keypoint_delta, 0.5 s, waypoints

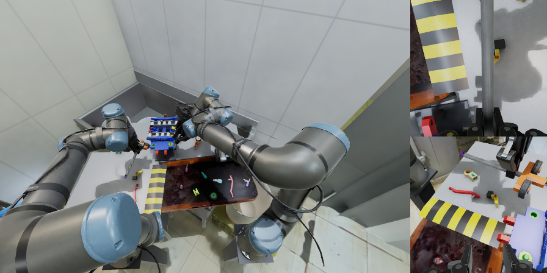R -141 677 535, -61 73 -31, -44 2 90, 38. L -363 752 503, -1 100 2, -99 -1 12, 13. Camera 951, 2 77 63, 100 -2 0

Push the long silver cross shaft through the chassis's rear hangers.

R501501501497500503501500495 L608464488535500513489500487
